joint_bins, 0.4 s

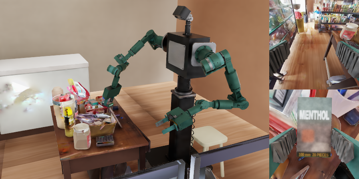R joints -40 83 41 -63 17 103 108, 499 -236 144, 22 -34 -91, -85 -52 -1, 59. L joints 116 98 -91 -121 26 27 -23, 362 466 248, 94 -1 -35, -1 -100 2, 80. Camera 937 1617 948, -32 -88 -34, -94 34 0

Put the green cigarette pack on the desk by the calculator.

128 128 128 128 128 128 128 148 128 128 128 128 128 128 128 255
